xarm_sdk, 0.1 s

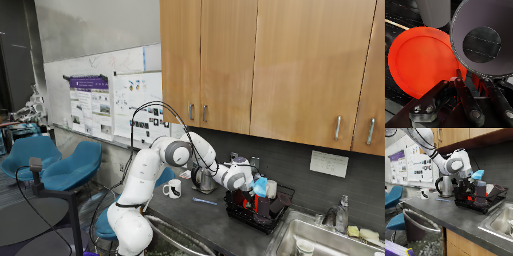R 510 -472 86, 23 -26 -94, -96 11 -27, 25. Camera -590 -442 794, 93 29 -22, 29 -96 0
arm.set_servo_cartesian([510.3, -472.1, 85.7, -164.2, -13.1, -100.0])
arm.set_gripper_position(244)

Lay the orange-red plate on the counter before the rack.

arm.set_servo_cartesian([517.0, -477.6, 77.3, -163.4, -13.0, -100.0])
arm.set_gripper_position(240)
